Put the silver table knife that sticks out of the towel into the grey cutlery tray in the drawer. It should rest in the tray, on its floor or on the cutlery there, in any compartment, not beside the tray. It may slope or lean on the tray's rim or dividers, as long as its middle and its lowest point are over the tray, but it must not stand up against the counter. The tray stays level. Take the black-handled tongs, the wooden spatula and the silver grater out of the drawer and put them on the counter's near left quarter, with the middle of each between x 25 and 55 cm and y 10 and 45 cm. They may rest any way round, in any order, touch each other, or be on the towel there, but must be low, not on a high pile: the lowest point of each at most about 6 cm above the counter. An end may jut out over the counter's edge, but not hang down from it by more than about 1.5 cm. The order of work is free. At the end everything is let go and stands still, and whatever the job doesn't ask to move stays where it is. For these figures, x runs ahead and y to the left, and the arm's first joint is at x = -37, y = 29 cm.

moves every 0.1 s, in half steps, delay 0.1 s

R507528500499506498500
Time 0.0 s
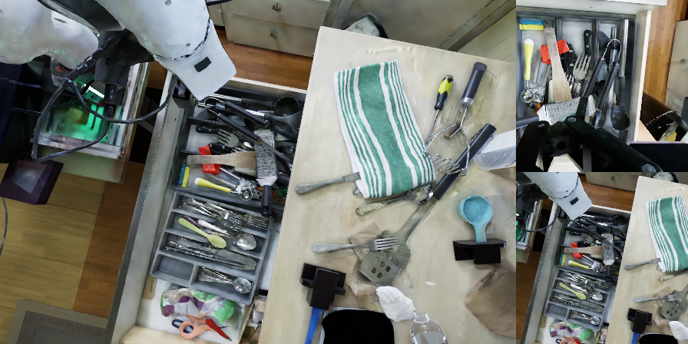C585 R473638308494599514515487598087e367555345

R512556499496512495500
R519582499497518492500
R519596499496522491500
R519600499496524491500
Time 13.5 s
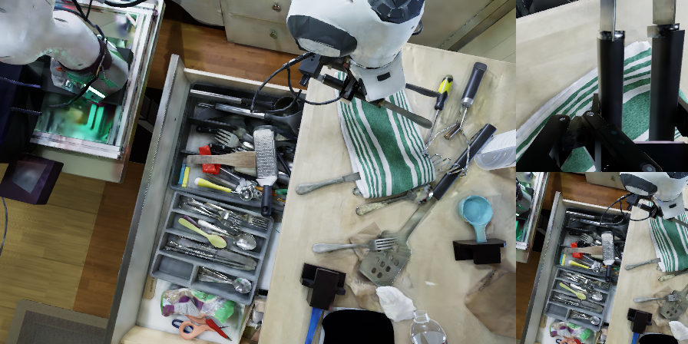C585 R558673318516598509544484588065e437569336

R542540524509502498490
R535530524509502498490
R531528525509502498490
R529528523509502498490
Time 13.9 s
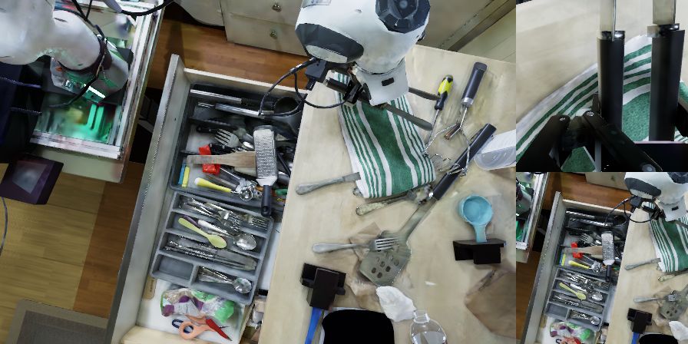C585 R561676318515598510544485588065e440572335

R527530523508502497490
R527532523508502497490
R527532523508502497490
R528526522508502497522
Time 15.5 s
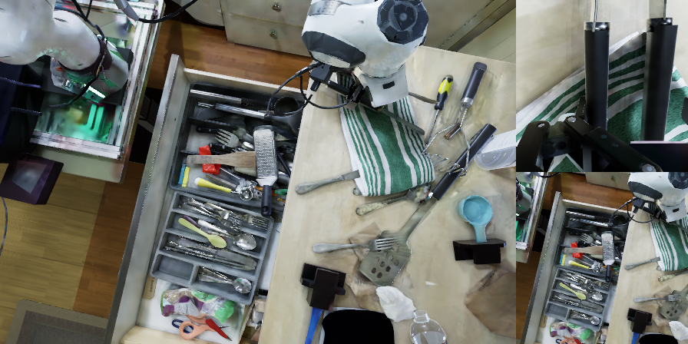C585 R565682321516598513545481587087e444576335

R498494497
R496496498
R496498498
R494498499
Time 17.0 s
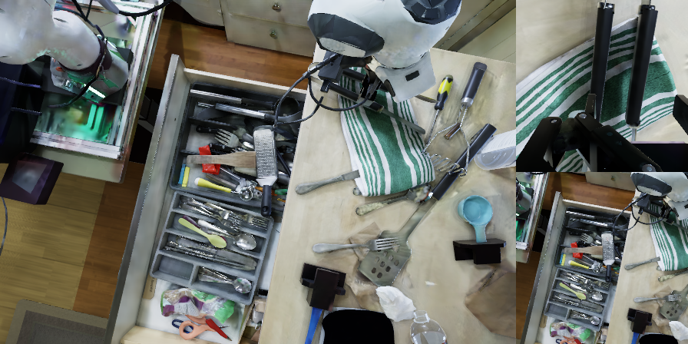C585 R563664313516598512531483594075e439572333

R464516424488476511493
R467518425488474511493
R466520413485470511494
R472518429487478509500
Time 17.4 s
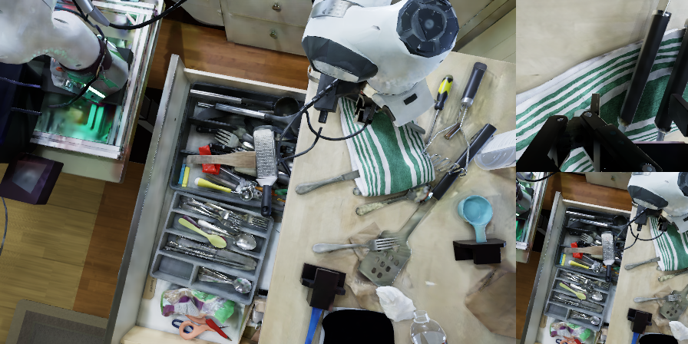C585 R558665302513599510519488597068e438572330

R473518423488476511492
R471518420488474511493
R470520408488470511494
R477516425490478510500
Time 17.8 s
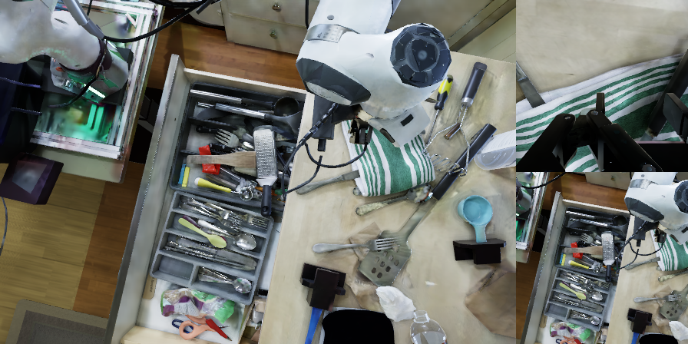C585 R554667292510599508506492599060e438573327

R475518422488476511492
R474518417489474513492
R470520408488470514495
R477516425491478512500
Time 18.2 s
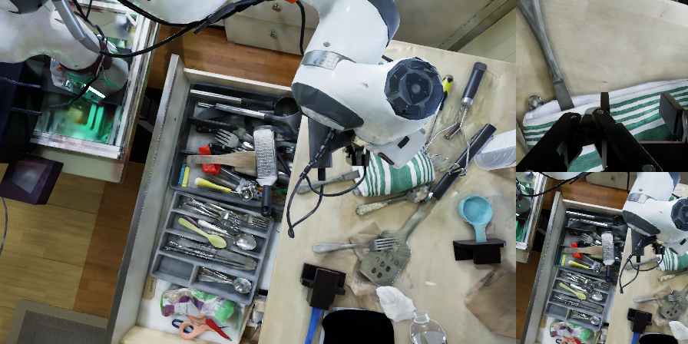C585 R551669281507600505494495600052e439574324

R478516427491478512494
R479514431491478512494
R480514433491478512494
R481512437491480512500
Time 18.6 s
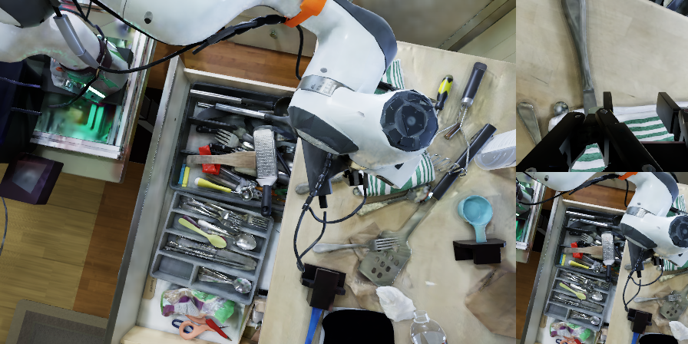C585 R548671272505600504483497598046e440576321

R485510449493484510500
R487510455492490509500
R489508461493494508500
R488508464493496508500
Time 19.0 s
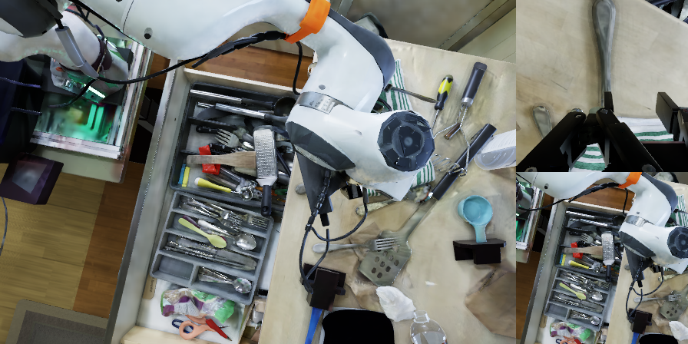C585 R546672266503600503477498597046e440577319

R490506465493498508500
R490506465493498508500
R490508465494498509500
R490508465496498508500
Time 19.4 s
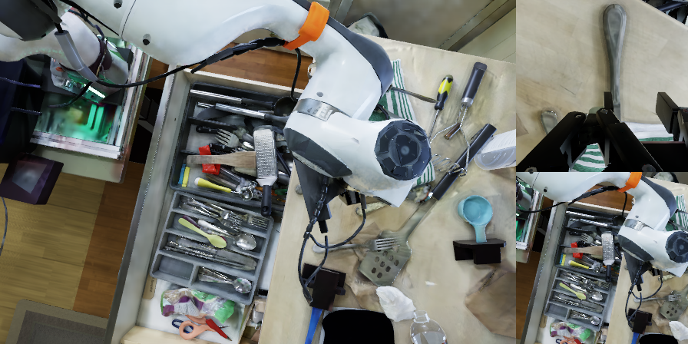C585 R545672264503600502476499597046e440578318

R492508472496498508500
R493506478495500506500
R495504484495500506500
R497502485495500506500
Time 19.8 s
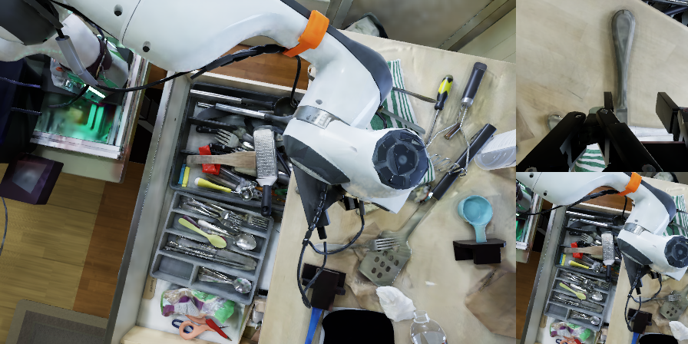C585 R544673262503600502476499597046e441578317

R498502487495500506500
R496502488495500506500
R496504488496500508500
R497504492496500505500
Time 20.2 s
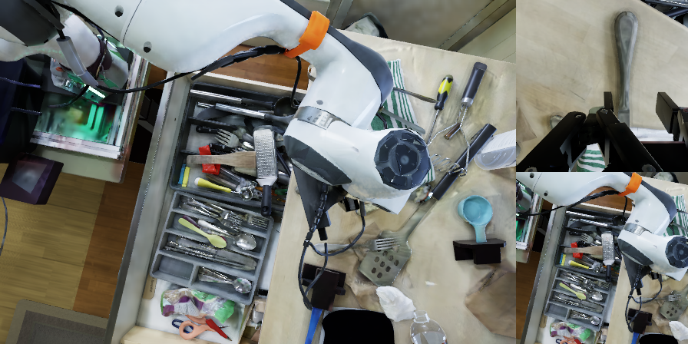C585 R544673260501600501475499597046e441579317

R500502497
hold
hold
hold
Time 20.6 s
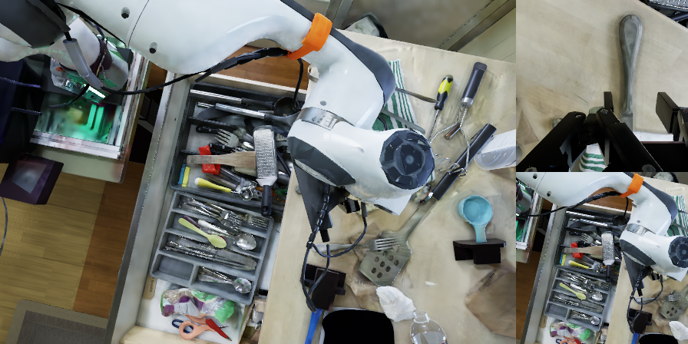C585 R544673260500600500475500597046e442580317

hold
hold
hold
hold
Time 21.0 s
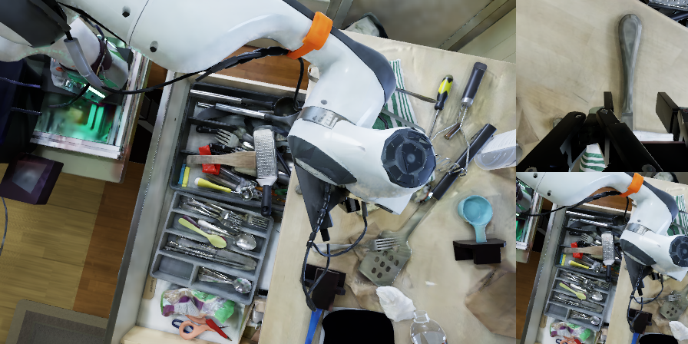C585 R544673260500600500475500597046e442580317

hold
R500522503500498500500
R498540504500496500500
R498548504500494500500
R501552504500494500500
R504548502499494496500
R507542500499494496500
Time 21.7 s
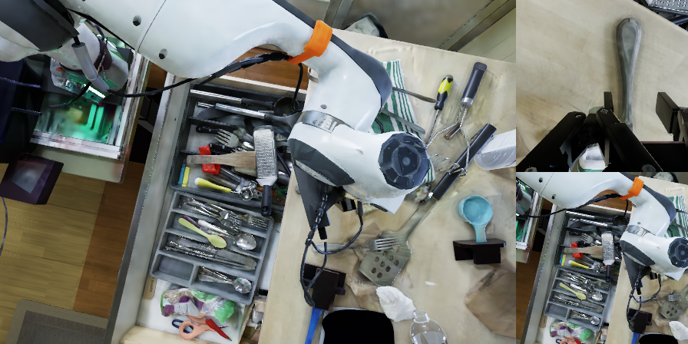C585 R543680261497600501475499597046e443581317

R506534501498494494500
R506528501498494494500
R506524501498494494500
R506524501499494496500
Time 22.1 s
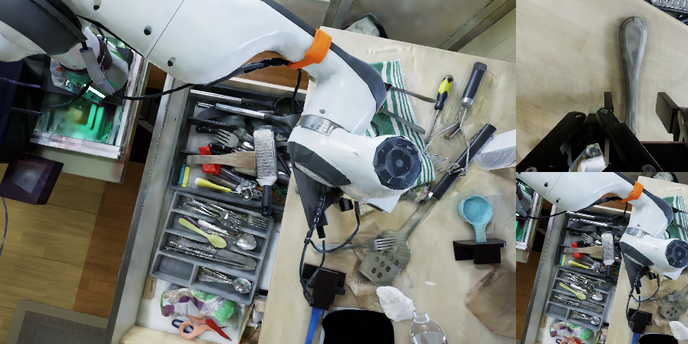C585 R543684261497600500475499597046e444583316

R506526501499494496500
R507524500498494494500
R507520500500494493500
R506514501500494493500
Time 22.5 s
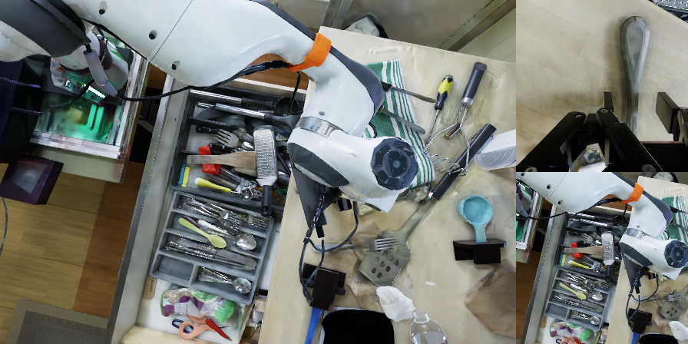C585 R543686260497600500475499597046e445583316

R506510501500494493500
R506508501501494494500
R506506501501496494500
R504506502
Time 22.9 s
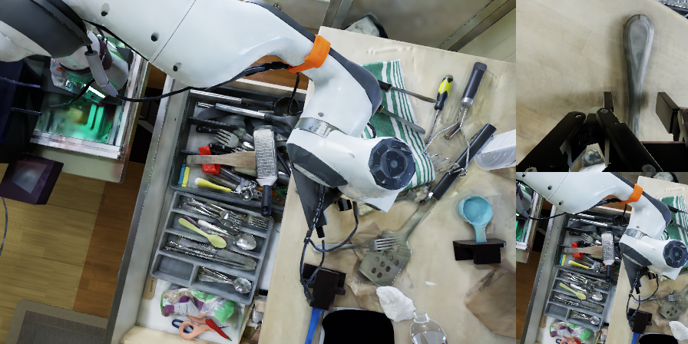C585 R544687260498600500473500596046e445583316

R502504503
R501502504
R500498503
R498498504
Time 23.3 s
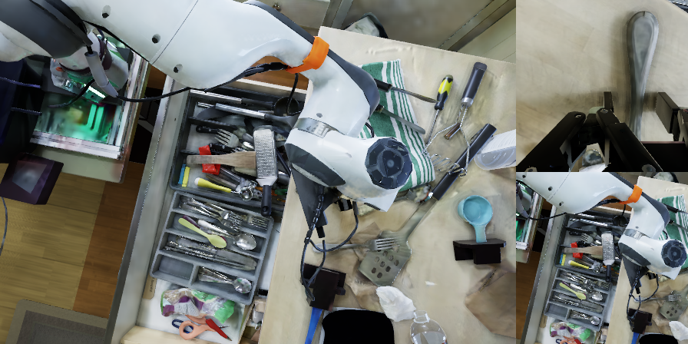C585 R544688260499600500472500596046e445583316

R498498504
R498498504
R498498504
R498498504
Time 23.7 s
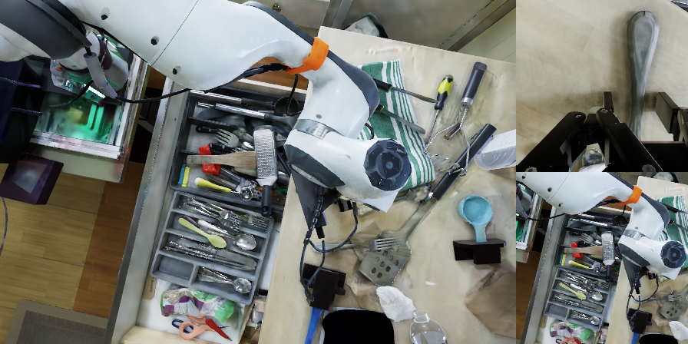C585 R544688260500600500473500596046e445583316

R498498504
R498498504
hold
R498498501498500501460
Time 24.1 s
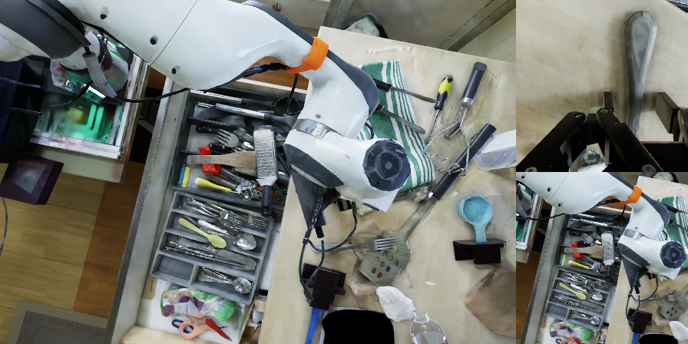C585 R544688261500600501473499596046e445583316

R500498500498500501460
R499498498498500501460
R499502498498500501467
R497502500498500501477
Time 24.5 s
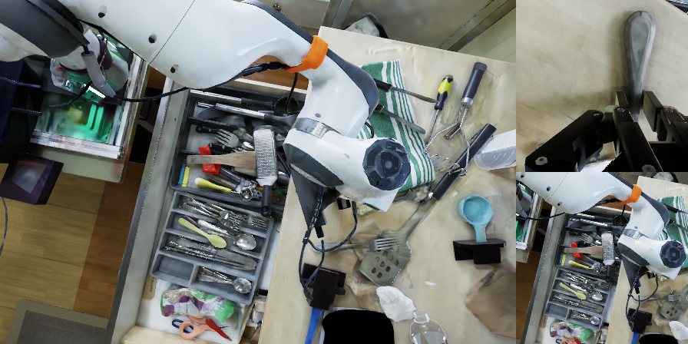C585 R544687261500600501473500596013e444583316

R498502501498500501487
R498502501498500501487
R499502498498500501487
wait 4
R481498494
R465492489
R436488480
R413486472
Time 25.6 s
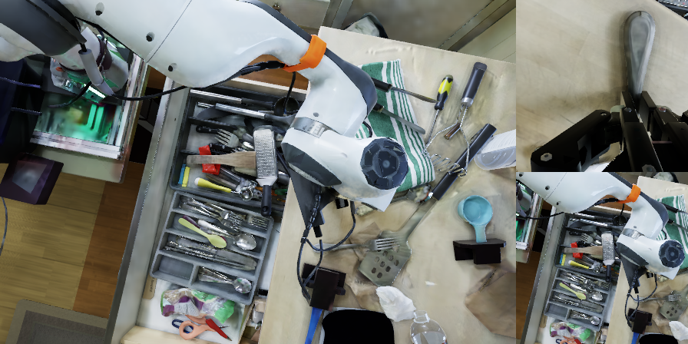C585 R541687260500600500473500596013e443581316

R427486474
R421484474
R418480473
R435480479
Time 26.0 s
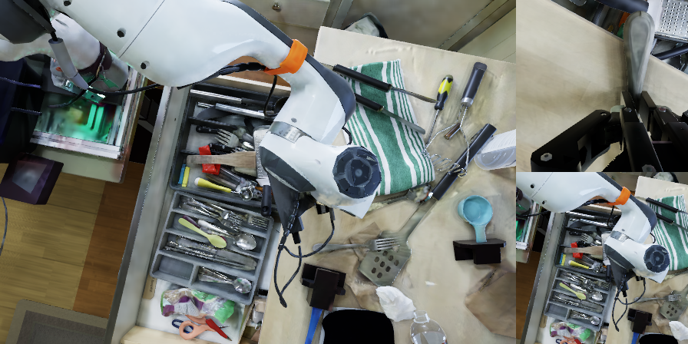C585 R530687257498600500473499596013e438576317

R431470476
R428460476
R445462479
R450440479
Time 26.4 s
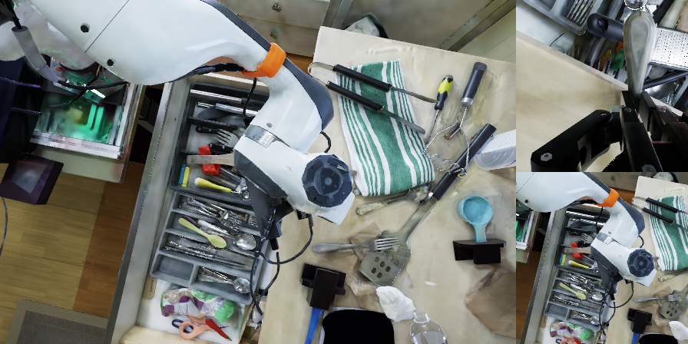C585 R519685254498600501473499596013e432571318

R455420479
R457404479
R456394480
R466418488
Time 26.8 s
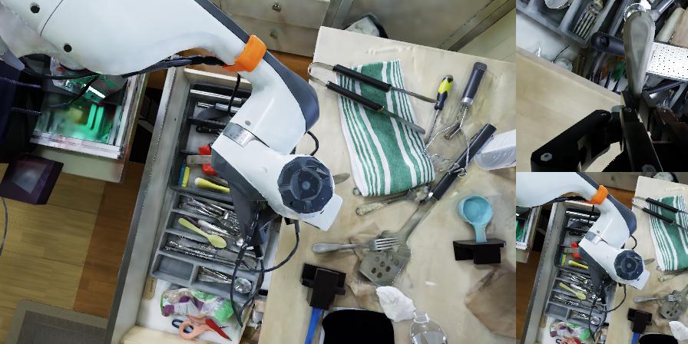C585 R514675252500600500473500596013e426566320

R477446492
R486470495
R491484494
R494488492
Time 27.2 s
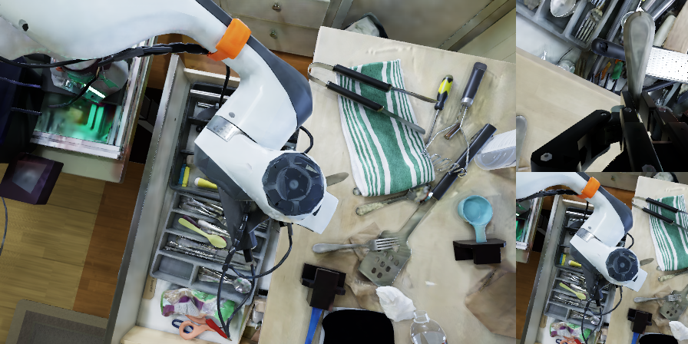C585 R511670252500600500474500596013e422564322

R496486491
R498484491
R501484492
R502488493
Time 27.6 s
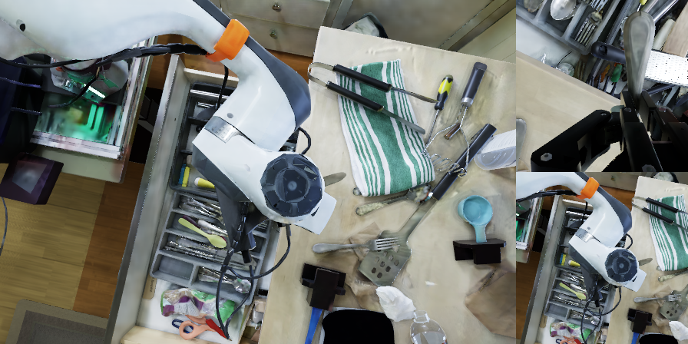C585 R510669251500600500473500596013e421563322

R505492496
R506498498
R506502501
R504504499
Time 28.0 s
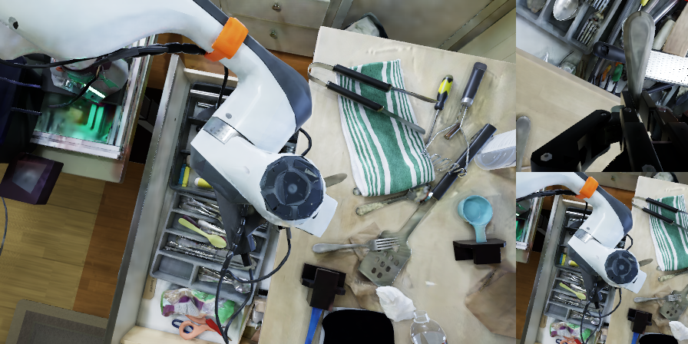C585 R510668251500600500472500596013e421563322

R502504499
R502504499
R502504499
R502504499
R502504499
R502504499
R503504498
R503502498
hold
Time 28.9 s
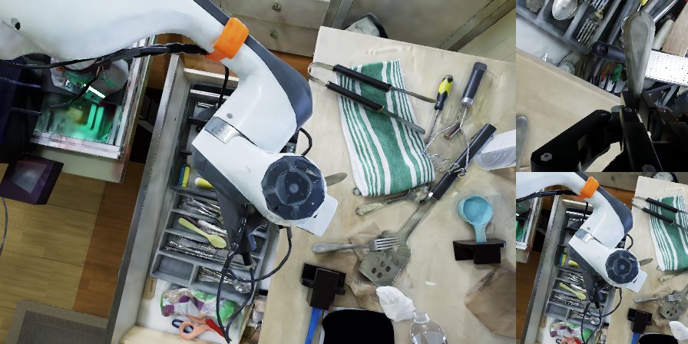C585 R510668251500600500472500596013e421563322

hold
hold
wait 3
R477504485500506500490
R455508469500510500490
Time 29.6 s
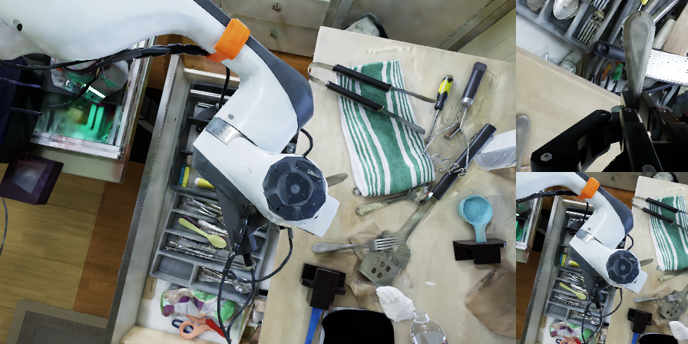C585 R511668251500600500473500596013e421564321

R432514455500516500490
R418516449500520500490
R416518453500520500490
R416516457500520497490
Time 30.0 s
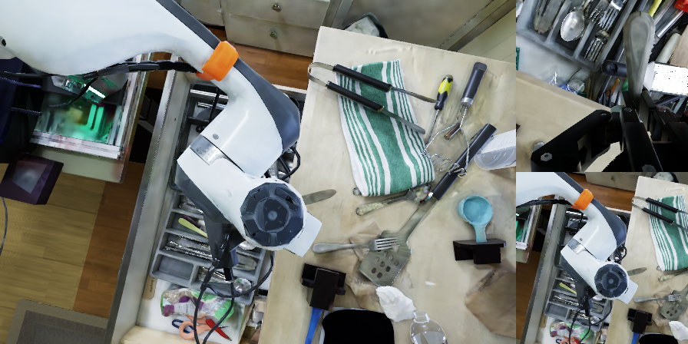C585 R501670242498600501481499598013e420564319

R419514460499520496490
R419512460498520494490
R442506478497516492490
R442504478497516492490
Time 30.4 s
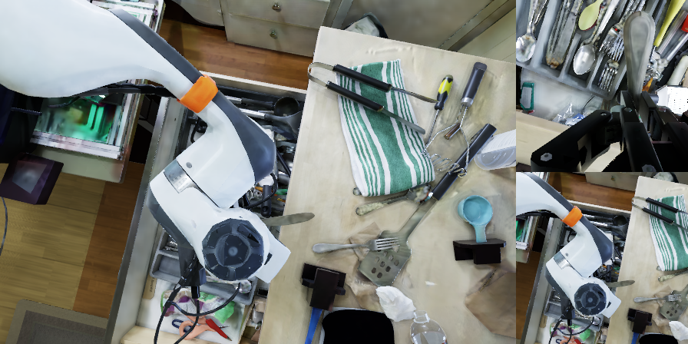C585 R489673233496600501490499599013e418563317

R439502478498518491490
R429504470498520491490
R444502481498516491490
R443508480498516491490
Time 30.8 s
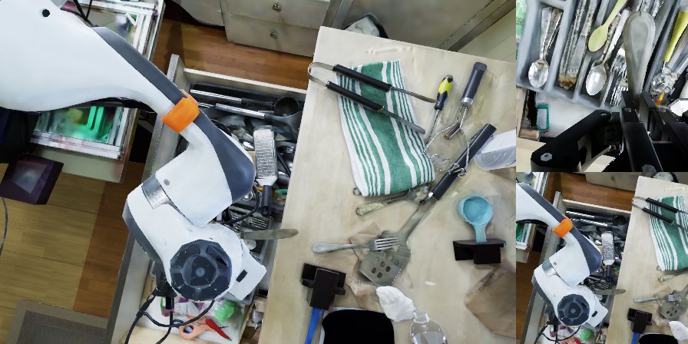C585 R479675227496600500498500600013e416563316

R442512478498518491490
R434518471498520491490
R431530466498522491490
R432544465498524491490
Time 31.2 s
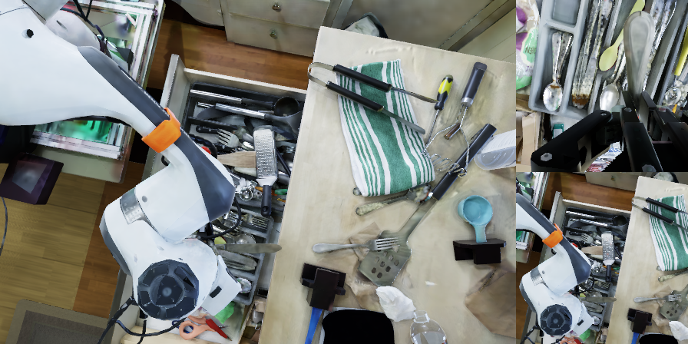C585 R470677221496600500506500600013e414563314

R437556465498524491490
R449572471500522493490
R459584475500522493490
R469592478498522494490
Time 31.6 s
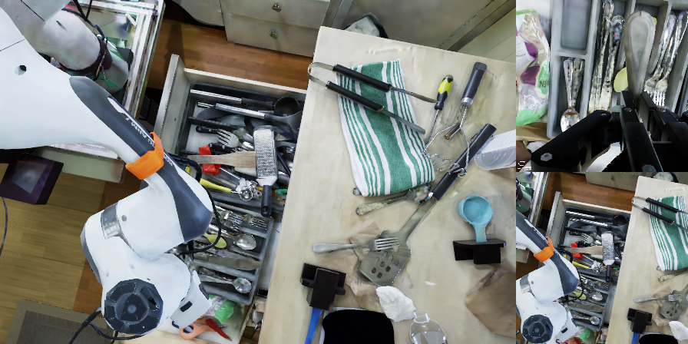C585 R460685216497600501517499599013e415565310

R479598485498518494490
R488600491496516495490
R494600495496514495490
R498600497496510495490
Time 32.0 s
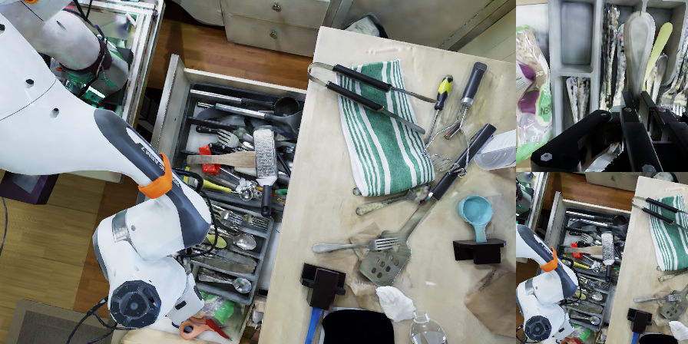C585 R457700214497600502523499597013e419570305

R499600498496508495490
R502594499496506495490
R502568499497504492490
R503556498497502492490
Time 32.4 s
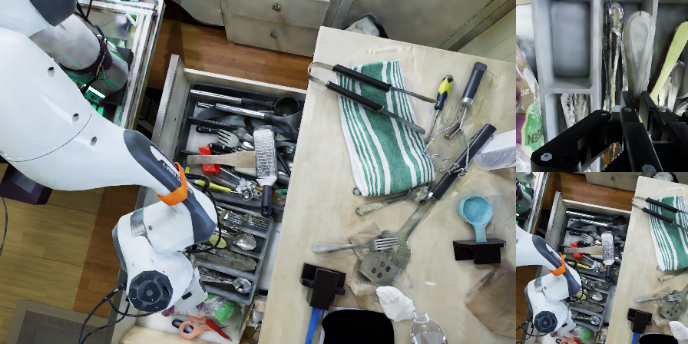C585 R457715215497600502526499597013e423576300

R504544495497500492490
R502538493495500494490
R504534492495500494490
R504530492496500495490
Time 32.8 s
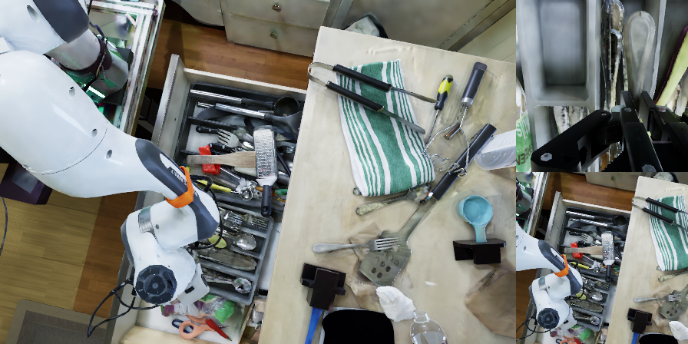C585 R457722215497600502526499597013e425579297

R503520490496500495490
R503516490496500495490
R503516490495500494490
R503518490495500494490
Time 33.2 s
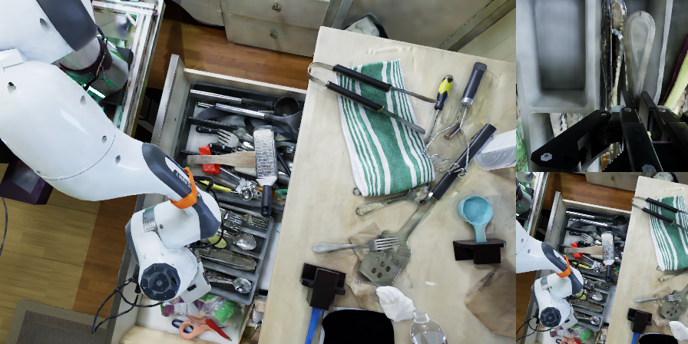C585 R457725215497600502526499597013e426581295

R501518492495500494490
R501516492496500495490
R502512493496500495514
R504508492496500495512
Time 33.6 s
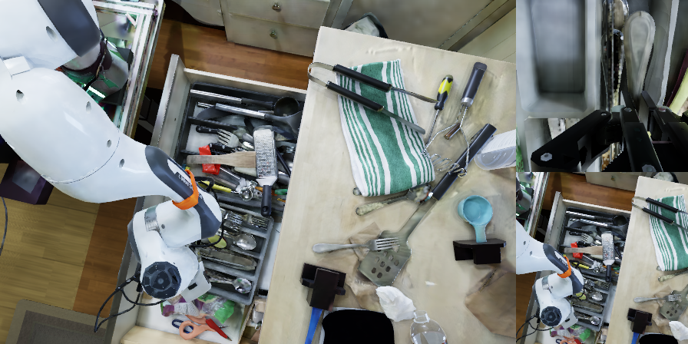C585 R457727215497600502526499597013e427583294

R504502492495500494512
R502500493495502494500
R501502494498502494500
R499502496498500494500
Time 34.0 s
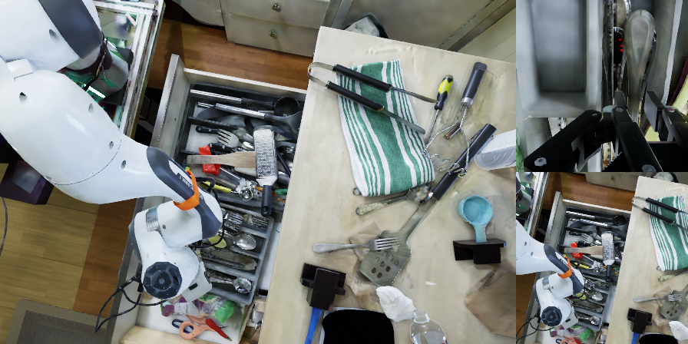C585 R457728214498600501526499596025e427583294

R498502497
hold
hold
R498500504
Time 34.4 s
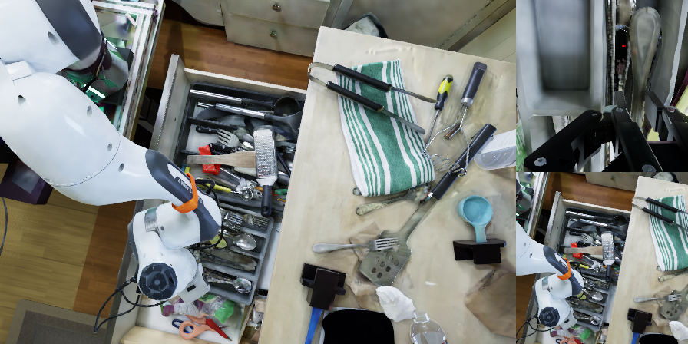C585 R457728213500600500526500597025e427583294

R499500506
R499500506
R498498504
hold
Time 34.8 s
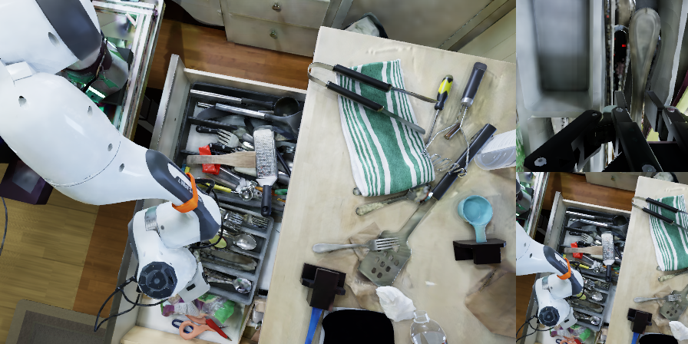C585 R457728214500600500526500597025e426583294

hold
R500466500
R500438500
R502396513499496496500
R501364532501492494500
R500382567502488493506
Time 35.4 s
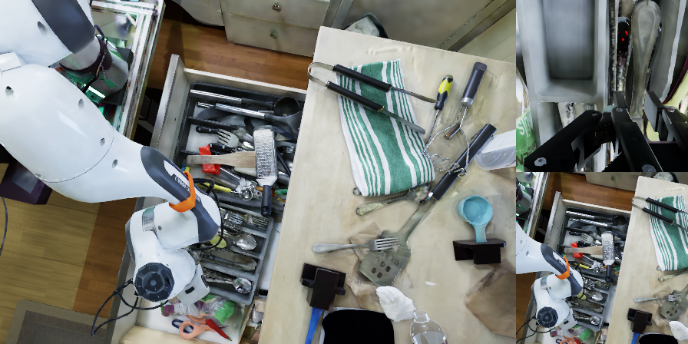C585 R459720212503600498525501597025e424579297

R498410596502488493506
R498442616504488495506
R498468598505490496500
R501482593502490496500
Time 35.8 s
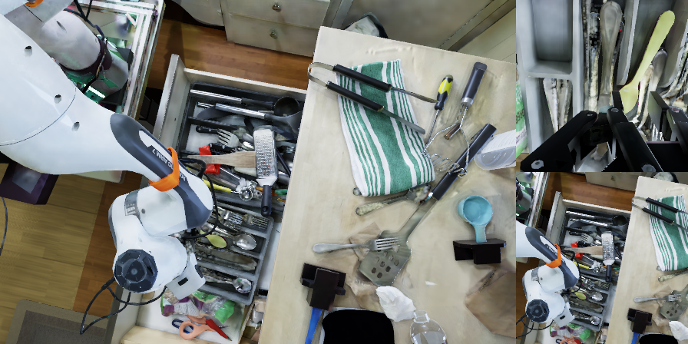C585 R461709224507600500520499598031e418569305

R507490591500492493500
R511494599498492491500
R509494583500492493500
R508492586500492493507
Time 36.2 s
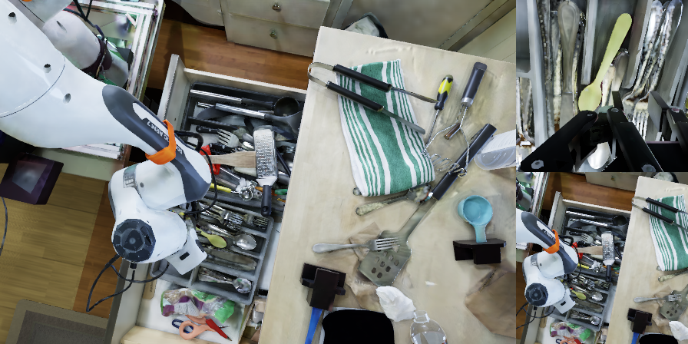C585 R462710236511599500515498599031e415565311

R509490587498492491507
R513490595497492490505
R511488579497492492500
R510488582497492492500
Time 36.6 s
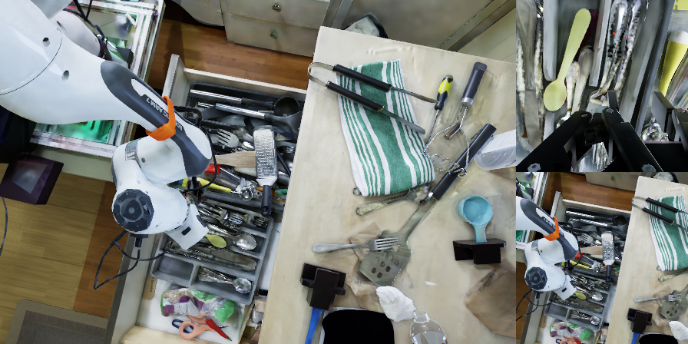C585 R464711248515599500511498599038e414563315

R511488586497492492500
R513490595497492490500
R510488577497492492500
R511488576497492492507
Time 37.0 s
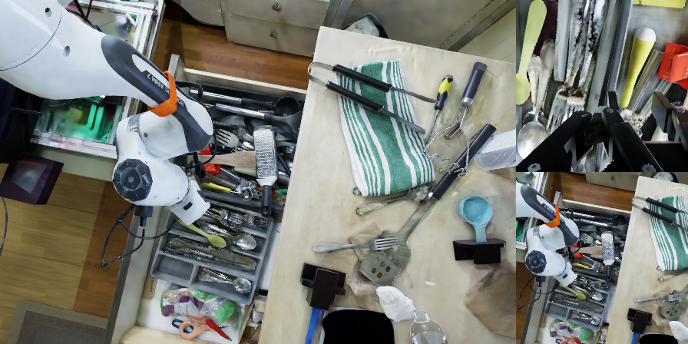C585 R466711260519598500507499600038e412560320

R512488571497492492507
R512488568498492491505
R511488562498494494500
R510488547498494494500
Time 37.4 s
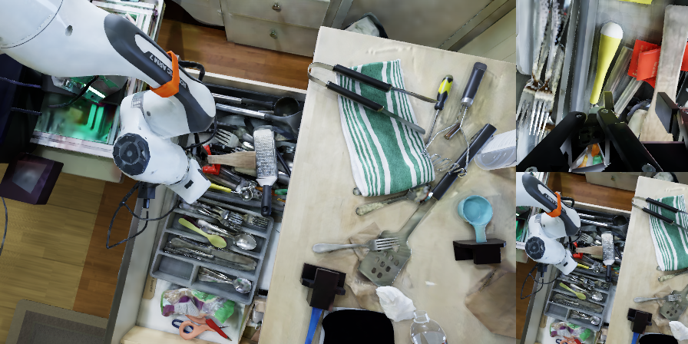C585 R468712270522598500504499600045e411559323

R508488538
R509488533
R508488528
R512488526
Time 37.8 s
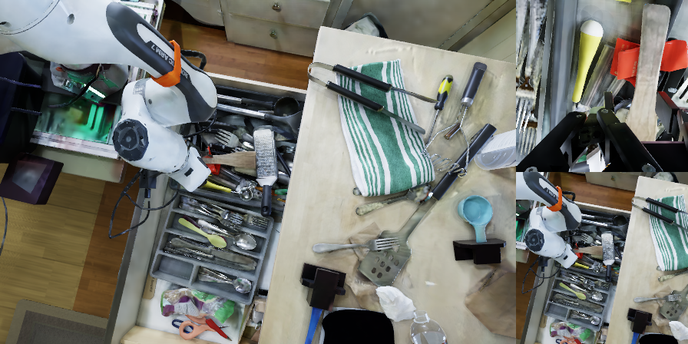C585 R468712275523597500502500600045e411558325

R512486526
R512486526
R512488526
R510488520
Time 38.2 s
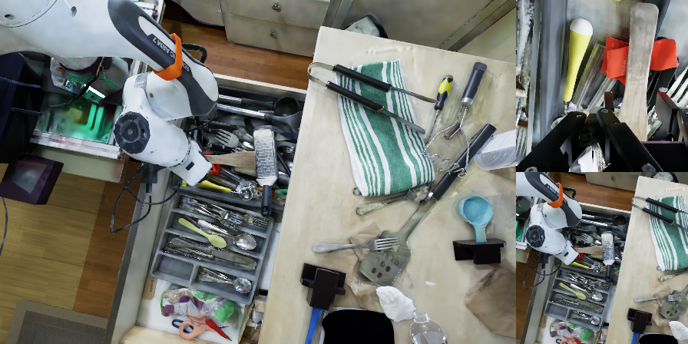C585 R468712278523597500502500600045e411558326

R511488515
R509486508
R509486506
R509486506
